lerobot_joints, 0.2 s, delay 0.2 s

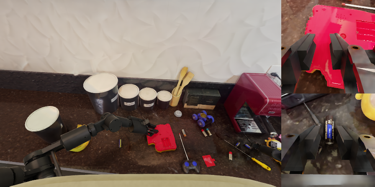R joints -31 20 -21 -94 4 36 119, 469 -675 23, 61 -23 -76, -46 -88 -10, 26. L joints -118 -102 145 -57 -41 38 33, 573 -87 47, 24 -72 -65, -95 -31 0, 22. Torso joints 278. Base. Camera 115 1 779, 73 0 -68, 0 -100 0
{"right_j1.pos": -31.1, "right_j2.pos": 20.3, "right_j3.pos": -20.9, "right_j4.pos": -93.9, "right_j5.pos": 3.5, "right_j6.pos": 36.4, "right_j7.pos": 118.7, "right_grip.pos": 33, "left_j1.pos": -118.1, "left_j2.pos": -102.0, "left_j3.pos": 145.1, "left_j4.pos": -57.0, "left_j5.pos": -41.0, "left_j6.pos": 37.9, "left_j7.pos": 32.7, "left_grip.pos": 28, "t1.pos": 278.1, "forward.pos": 0.0, "left.pos": 0.0, "turn_left.pos": 0.0}

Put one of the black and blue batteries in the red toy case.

{"right_j1.pos": -31.1, "right_j2.pos": 20.3, "right_j3.pos": -20.9, "right_j4.pos": -93.9, "right_j5.pos": 3.5, "right_j6.pos": 36.4, "right_j7.pos": 118.7, "right_grip.pos": 0, "left_j1.pos": -118.2, "left_j2.pos": -102.1, "left_j3.pos": 145.4, "left_j4.pos": -56.9, "left_j5.pos": -40.2, "left_j6.pos": 38.4, "left_j7.pos": 32.0, "left_grip.pos": 27, "t1.pos": 278.1, "forward.pos": -0.1, "left.pos": -0.1, "turn_left.pos": 0.0}
